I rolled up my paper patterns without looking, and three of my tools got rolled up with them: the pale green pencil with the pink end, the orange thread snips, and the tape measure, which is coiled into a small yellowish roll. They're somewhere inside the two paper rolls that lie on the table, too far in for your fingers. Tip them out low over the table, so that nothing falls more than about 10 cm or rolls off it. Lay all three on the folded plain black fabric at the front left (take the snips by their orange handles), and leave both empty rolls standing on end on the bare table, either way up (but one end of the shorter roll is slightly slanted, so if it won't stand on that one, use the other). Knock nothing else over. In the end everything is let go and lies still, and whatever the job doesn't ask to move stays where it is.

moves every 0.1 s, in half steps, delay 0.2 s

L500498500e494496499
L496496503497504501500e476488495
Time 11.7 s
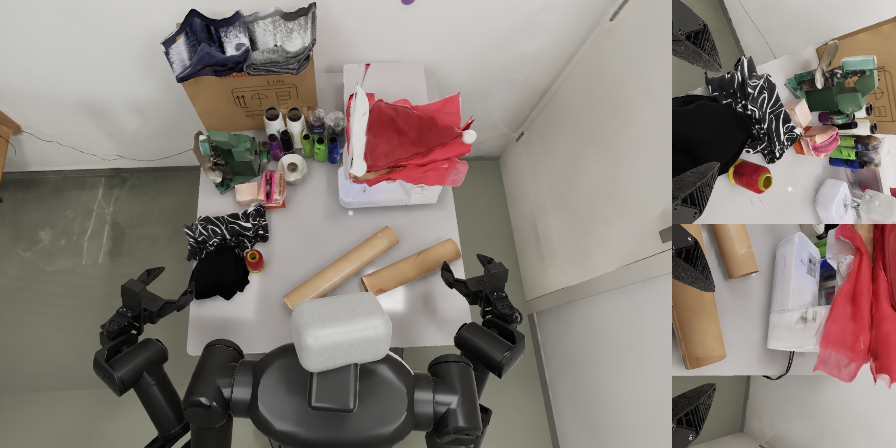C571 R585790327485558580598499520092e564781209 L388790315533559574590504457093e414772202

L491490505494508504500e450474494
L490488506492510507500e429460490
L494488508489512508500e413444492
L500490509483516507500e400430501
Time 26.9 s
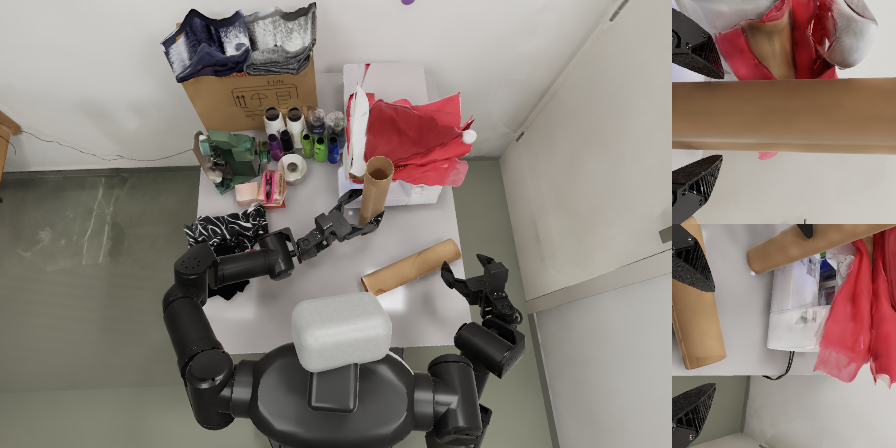C571 R585790327485558580598499520092e564781209 L529786369581500559559500419089e407753296

hold
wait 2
L477480482
L456462468498500504500
L445456462493500510500
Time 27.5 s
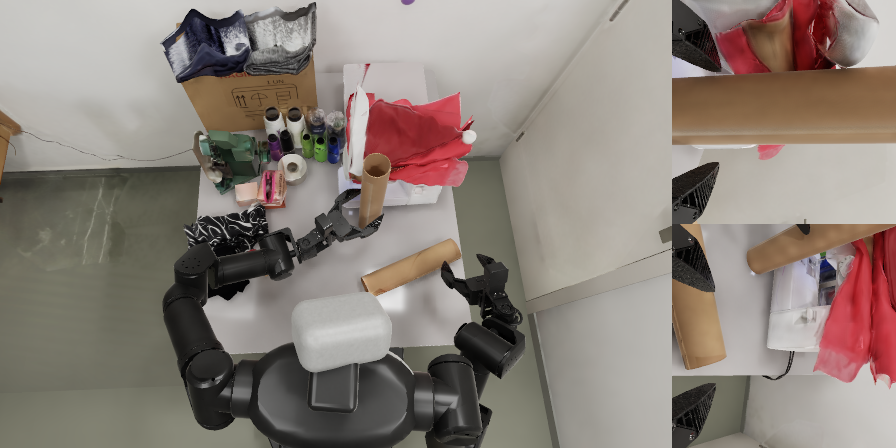C571 R585790327485558580598499520092e564781209 L527784367581500559559500419093e402750295

L447456461489500514500
L452454461487500518500
L451454463486502520500
L453452464484502524500
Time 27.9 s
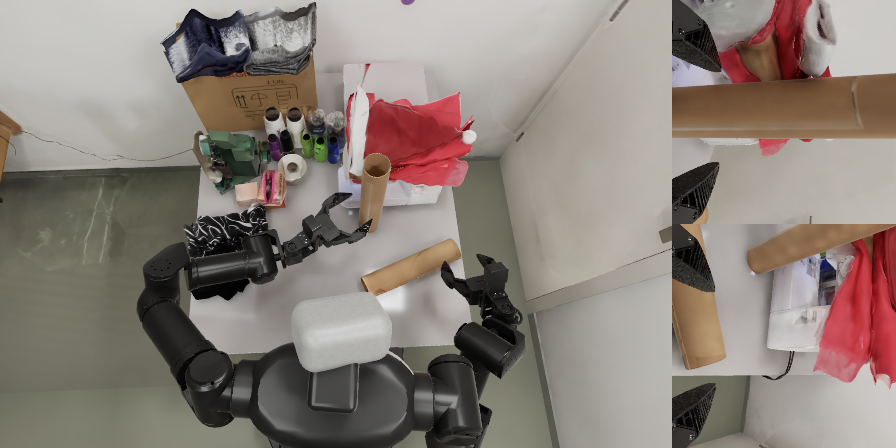C571 R585790327485558580598499520092e564781209 L518778361580513559559500420093e391741292

L454452467483500525500
L458446467484500524500
L456448468485502526500
L473464483493502514500
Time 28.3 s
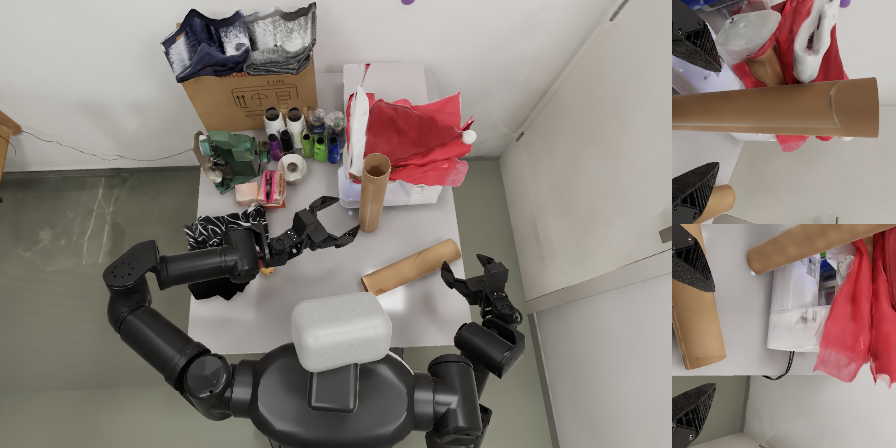C571 R585790327485558580598499520092e564781209 L507771353575538554559499419093e381726288

L494474499
hold
hold
hold
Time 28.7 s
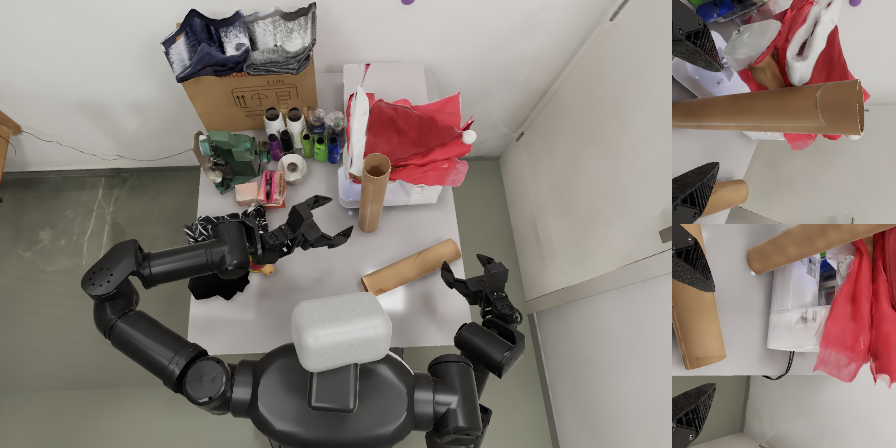C571 R585790327485558580598499520092e564781209 L505767352574541553558500419093e378721287

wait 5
L497498501498498499500e500498500
L496498503494492495500e500498500
L492498507487482489500e500498500
L485504508477474487500e500500500
L476512513472466484500e498500499
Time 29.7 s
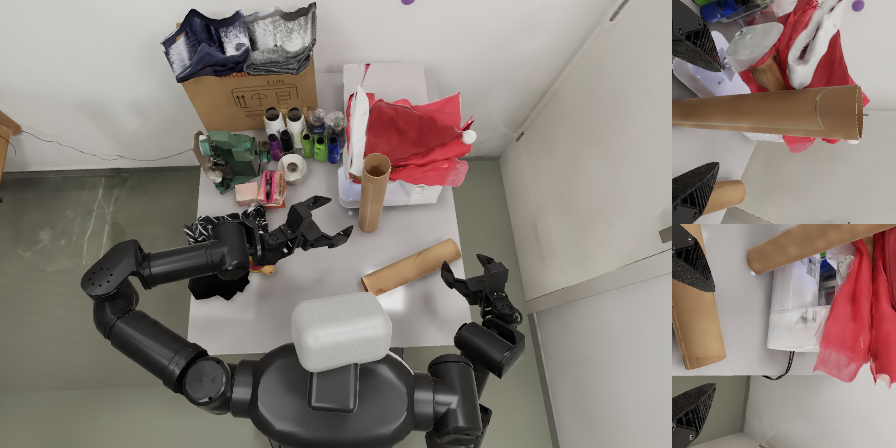C571 R585790327485558580598499520092e564781209 L504767353572541556564494423093e378721287

L460524519466458484500e498498499
L444546515458450486500e499498497
L424564510452444493500e499498497
L409584496448442497500e497498496
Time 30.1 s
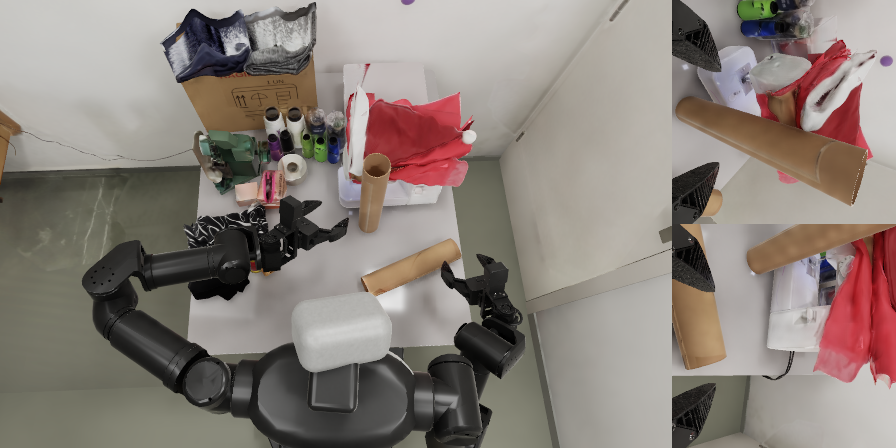C571 R585790327485558580598499520092e564781209 L495772356558549566582469451093e378721287

L394600480444438502500e497498496
L383610457440438509500e499498497
L382610432439442515500e498498499
L384602413440444518500e498498499
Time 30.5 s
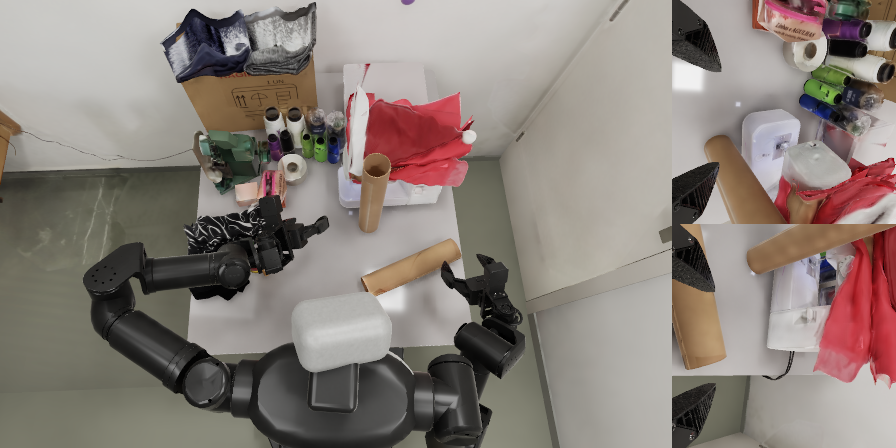C571 R585790327485558580598499520092e564781209 L474792353528576559592462506093e377720286

L393586400444450520500e498498499
L408568396450458520500e499498497
L426548405458468518500e499500497
L446532423469476514500e499498497
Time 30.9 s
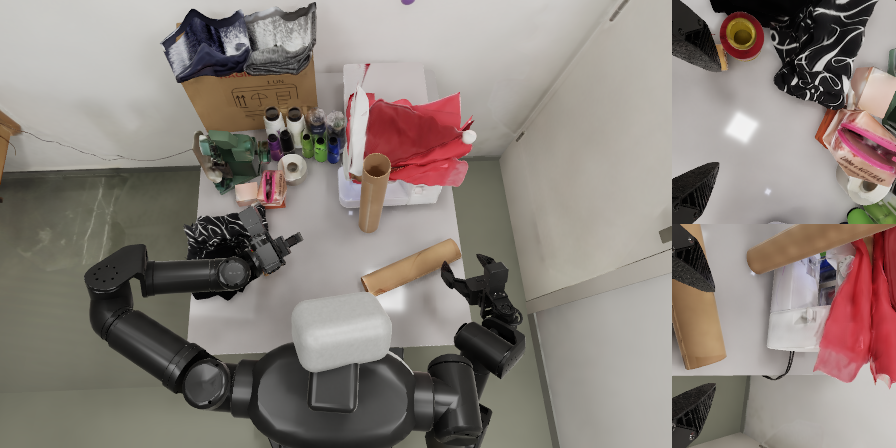C571 R585790327485558580598499520092e564781209 L449811330496597525584490554093e377720286

L467516453482486509500e498498499
L489506481492496503500e500498500
hold
hold
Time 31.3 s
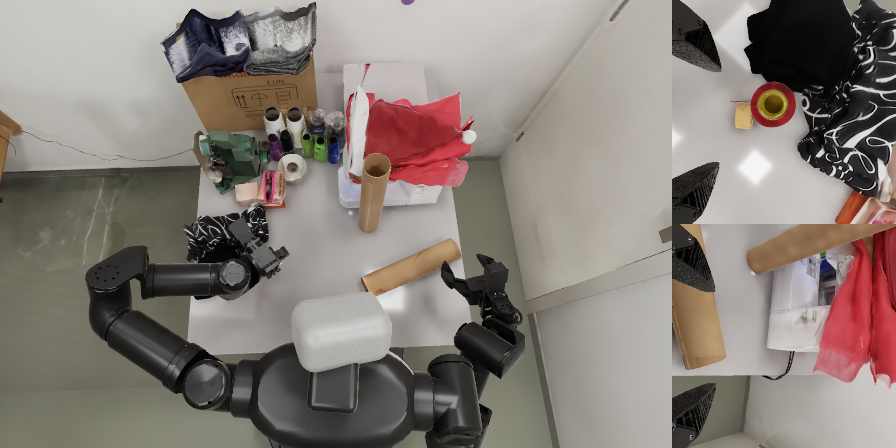C571 R585790327485558580598499520092e564781209 L444814322489599513579501561093e377720285

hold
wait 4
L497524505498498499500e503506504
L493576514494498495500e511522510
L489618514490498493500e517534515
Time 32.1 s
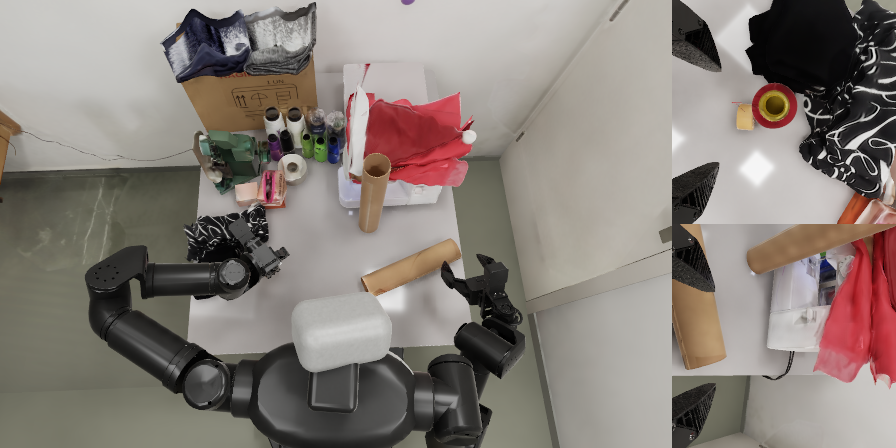C571 R585790327485558580598499520092e564781209 L444815323490599513579500561093e377721286

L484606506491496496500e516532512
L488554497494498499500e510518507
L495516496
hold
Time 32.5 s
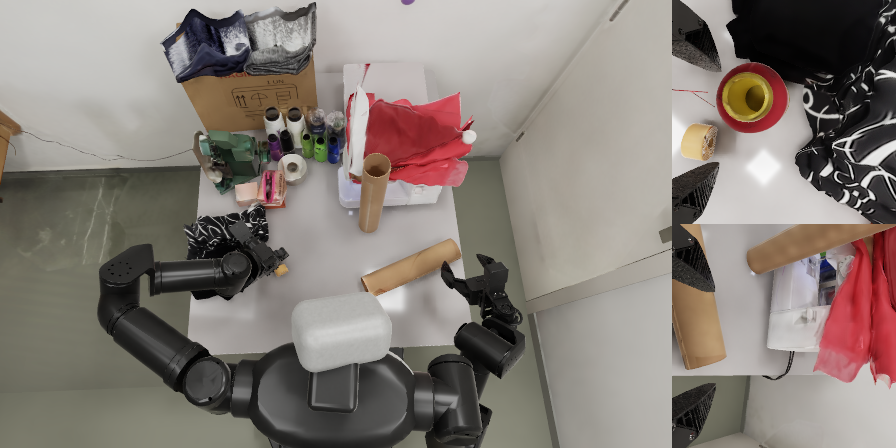C571 R585790327485558580598499520092e564781209 L442833325494600507578500563093e379725287

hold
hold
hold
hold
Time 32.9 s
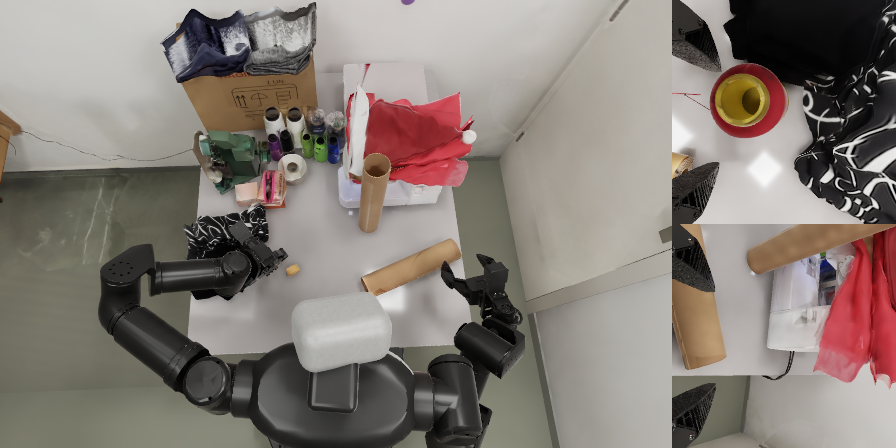C571 R585790327485558580598499520092e564781209 L441833325494600507578500563093e379725287

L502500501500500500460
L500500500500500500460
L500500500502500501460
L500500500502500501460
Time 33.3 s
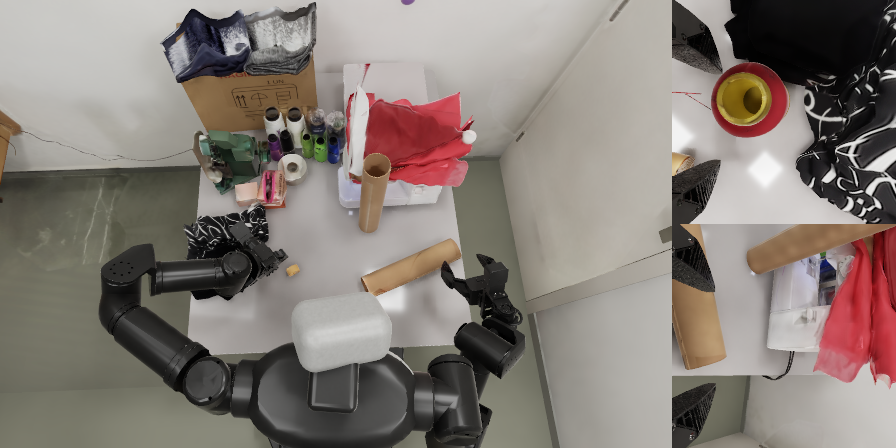C571 R585790327485558580598499520092e564781209 L442833325494600507578500562072e379725288

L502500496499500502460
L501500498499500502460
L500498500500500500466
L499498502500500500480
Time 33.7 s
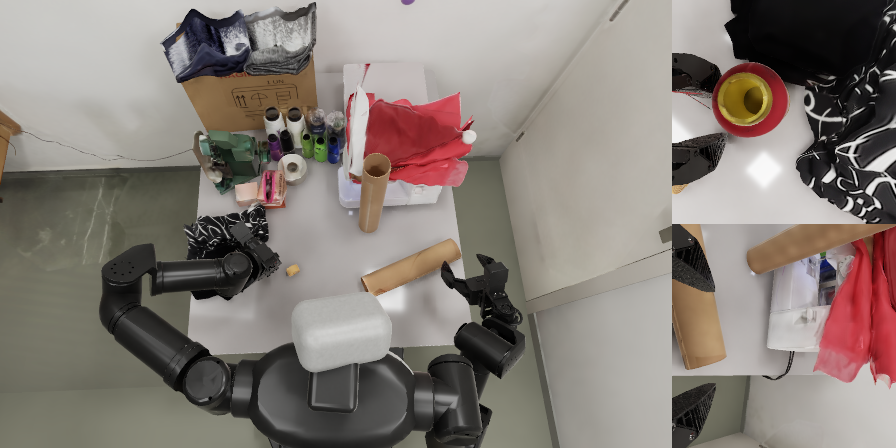C571 R585790327485558580598499520092e564781209 L442833325493599507578501562020e380725288

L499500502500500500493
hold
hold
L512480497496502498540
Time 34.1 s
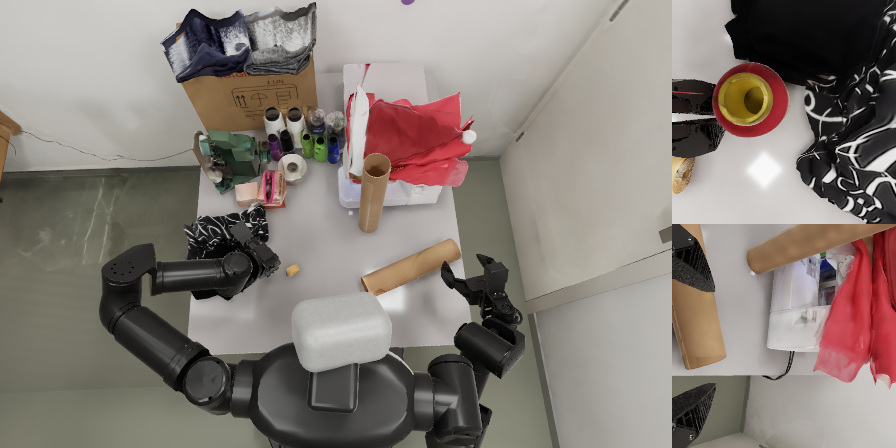C571 R585790327485558580598499520092e564781209 L442833325493599507578501562000e380725288

L528458493495506496540
L542448500495510493540
L544452501490512493540
L551456509487516489529
L554458517484520488519
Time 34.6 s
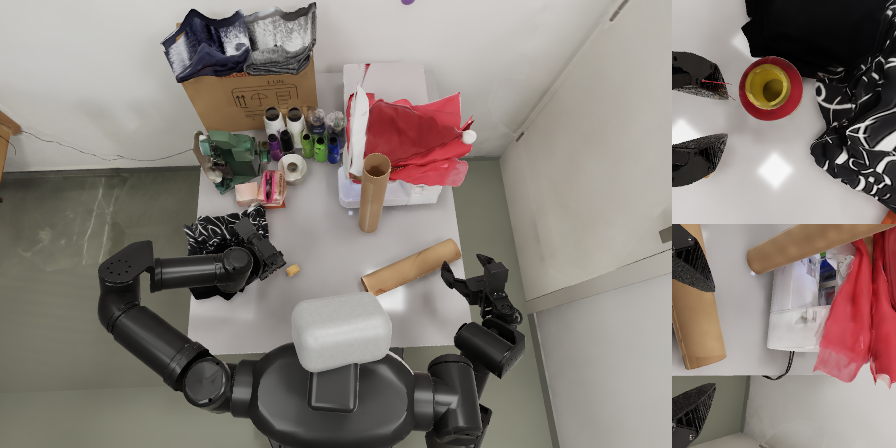C571 R585790327485558580598499520092e564781209 L450824322498600499583502556052e381722290

L554460521484520488508
L557460525484520488500e529510527
L534476516493512492500e518516513
L514492511
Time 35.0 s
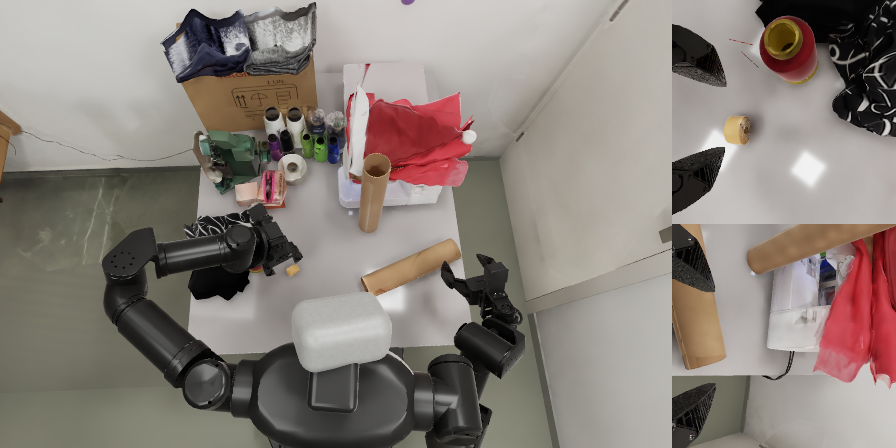C571 R585790327485558580598499520092e564781209 L459817324504599487590502544066e384721294

L500500500
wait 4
L504536497498494499500e509514504
L506602492498484499500e521542508
L502622483498484504500e525552508
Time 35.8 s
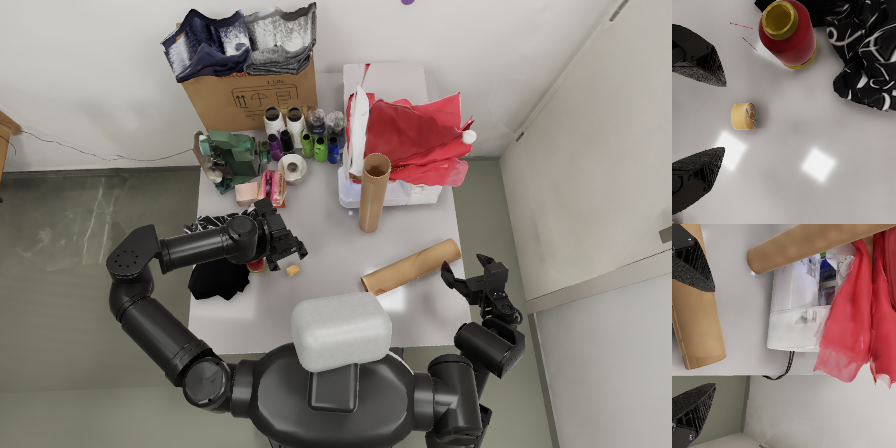C571 R585790327485558580598499520092e564781209 L462818326507599488589499545066e387724296

L495572478496492505500e515532505
L499520493
L498502504
hold
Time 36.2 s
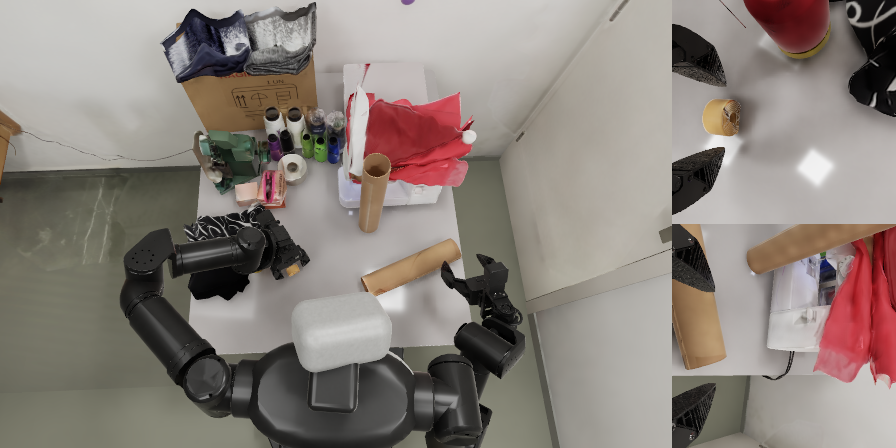C571 R585790327485558580598499520092e564781209 L462833324507599487586501551066e389729296

hold
hold
L500502500500500500460
L500500500500500500460
L500500500500500500460
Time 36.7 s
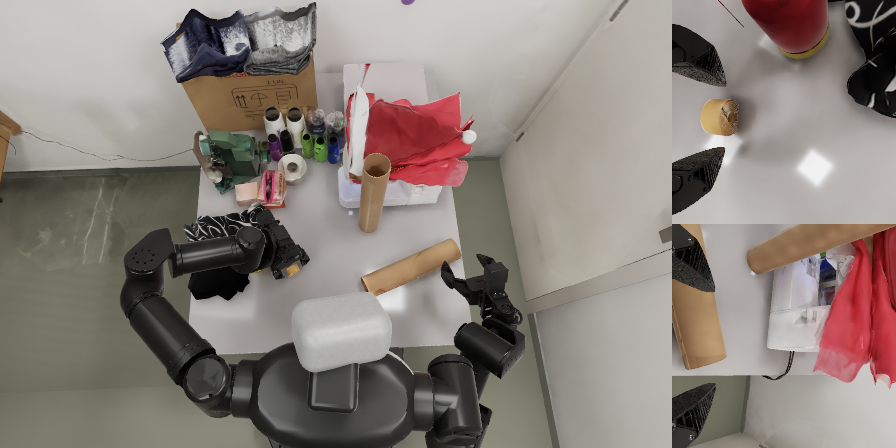C571 R585790327485558580598499520092e564781209 L462833324507599487586501551059e389729296

L500500500500500500460
L500500500500500500461
L500500500500500500461
L500500500500500500461
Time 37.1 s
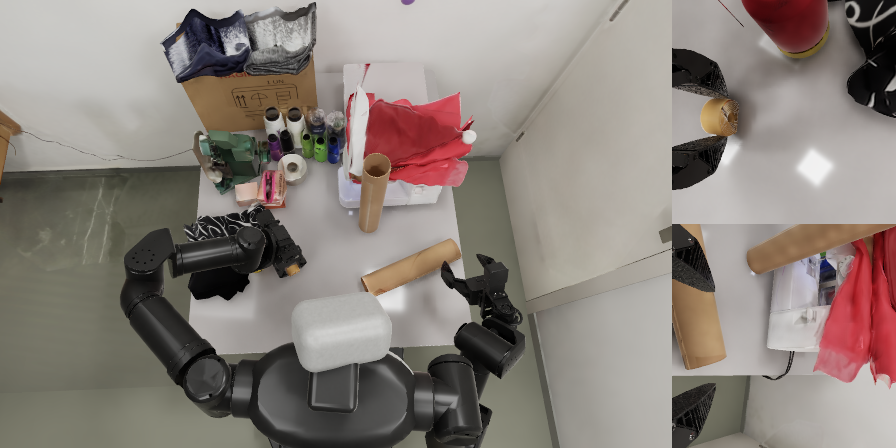C571 R585790327485558580598499520092e564781209 L462833324507599487586501551040e389729296

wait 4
L498470499506502501490
L497442501510504503490
L487424498516506503490
L476424500522508504490e455480460
L460428492529510505490e443480444
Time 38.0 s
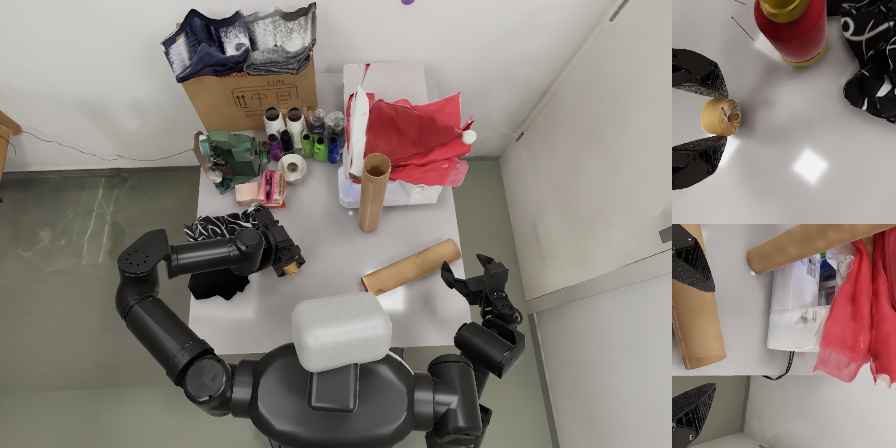C571 R585790327485558580598499520092e564781209 L459823324504600496588499548040e384725292

L451432487529510505490
L434438480528510507490
L423442481531510506490
L418446476531510506490
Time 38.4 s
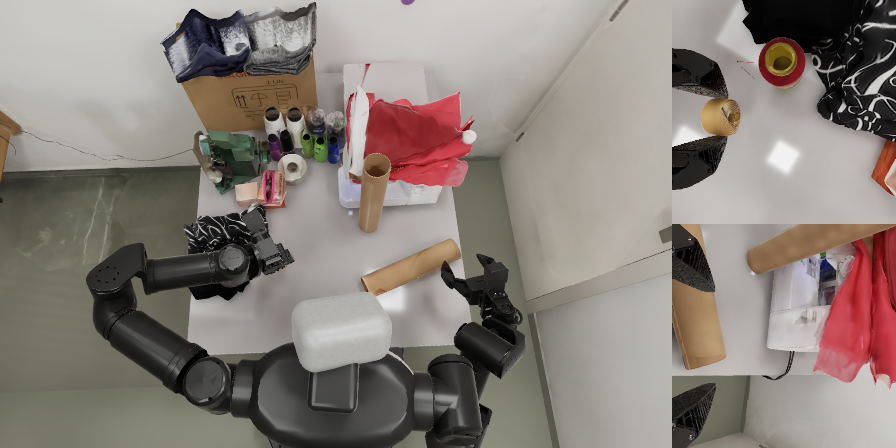C571 R585790327485558580598499520092e564781209 L450811324500599515591494542040e374721280

L419446479530510508490
L421446480528508507490
L419446479528508507490
L449468487518504504490
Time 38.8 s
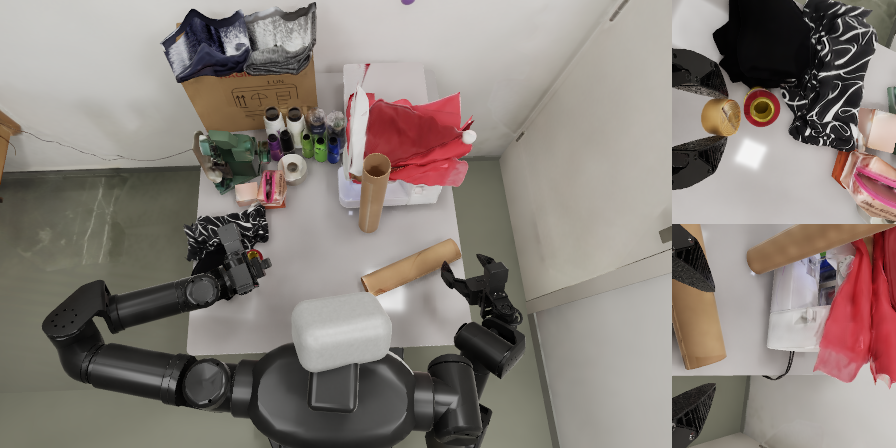C571 R585790327485558580598499520092e564781209 L432799320497592538595490531040e364716256

L483488494506500501490
hold
hold
hold
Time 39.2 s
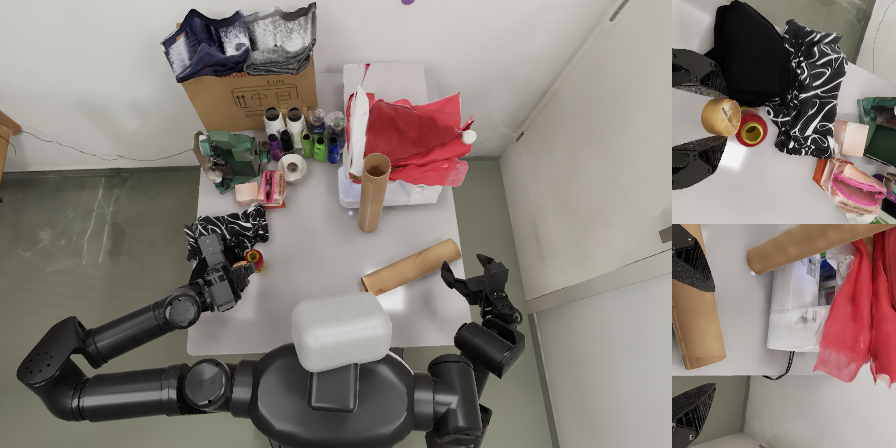C571 R585790327485558580598499520092e564781209 L427796319496590543595490530040e362715243

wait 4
L493502505502498501490e499500502
L478512518503492504490e499500506
L453524537506486505490e500502513
L430538553511482510490e500504518
L408548562515476514490e502506523
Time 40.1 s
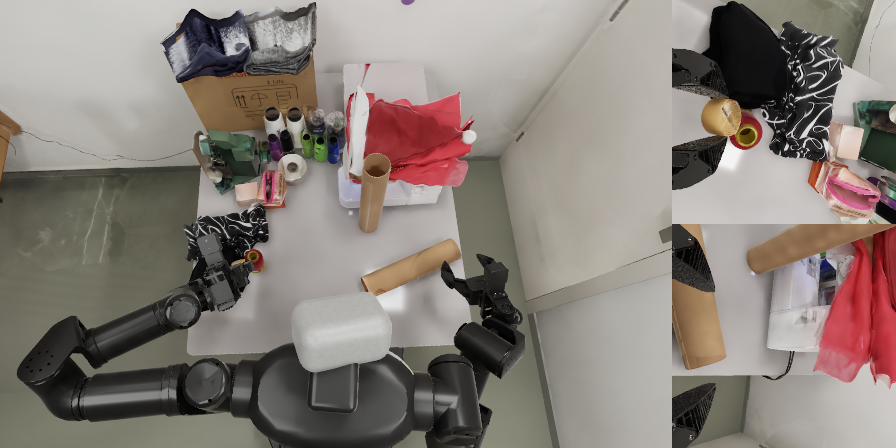C571 R585790327485558580598499520092e564781209 L422799325491588547593491535040e362715245

L395558563518476518490e504510529
L385562560521480521490e503514530
L378560555525484523490e506518529
L381554545527490526490e506522529
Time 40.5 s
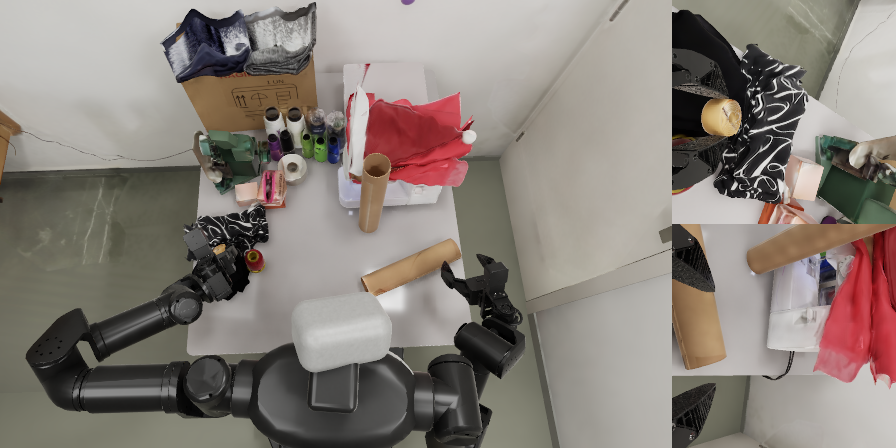C571 R585790327485558580598499520092e564781209 L403806338475578557588494546040e362717249

L392548535529496527490e509528528
L416544522530506525490e509534527
L442538510530516525490e509536522
L469534494527524522490e509540518
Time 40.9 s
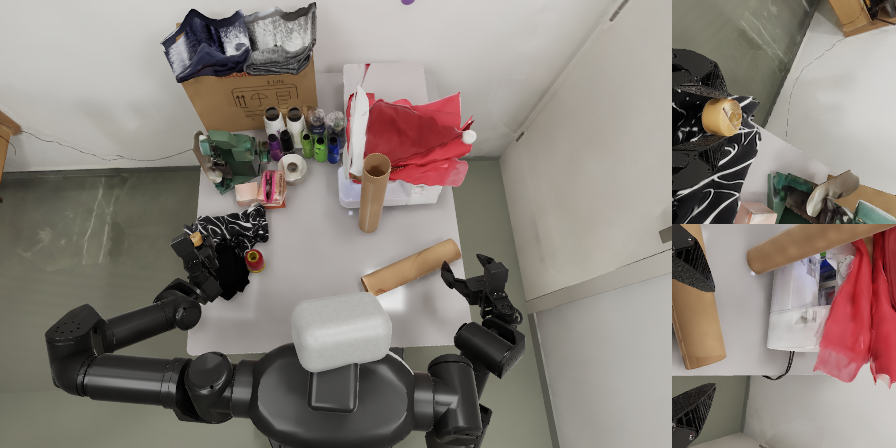C571 R585790327485558580598499520092e564781209 L383813348462556573588498547040e364722254

L499532479524532518490e510540511
L523530467520536514490e510540507
L540532453516538508490e512538503
L553528445513540504490e511536501
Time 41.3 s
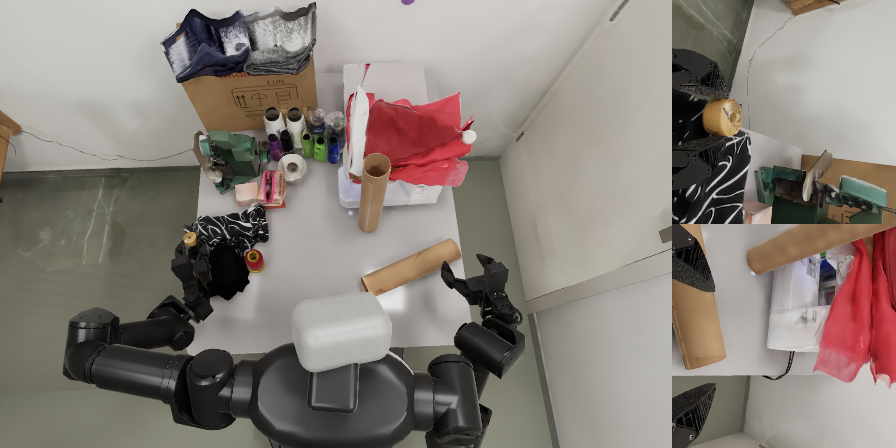C571 R585790327485558580598499520092e564781209 L383816346474535590596502527040e366729257

L558530439508538502490e510532498
L549524444505530498490e508526497
L535518455504522497490e505518498
L521512470501514498490e503510499
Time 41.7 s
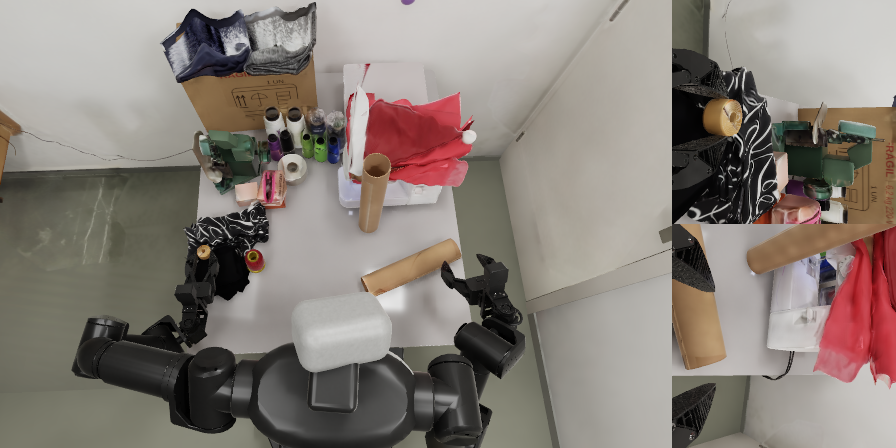C571 R585790327485558580598499520092e564781209 L394820336499527596600501501040e367735257

L506506487e500502500
L502502496
hold
hold
